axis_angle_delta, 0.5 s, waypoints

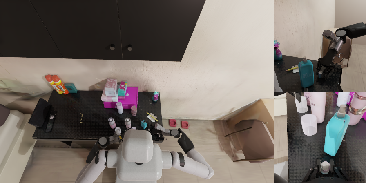R 291 -104 28, 25 83 -50, 96 -29 0, 20. L 229 46 114, 36 -91 -21, -93 -37 0, 70. Camera -100 29 1291, 55 -1 -84, 2 -100 2

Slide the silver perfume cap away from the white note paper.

right position: -0.3 -0.1 -0.8; rotation: 0.49 0.86 -0.16 0.2; gripper: 0.0
left position: 0.0 0.0 0.0; gripper: 7.0
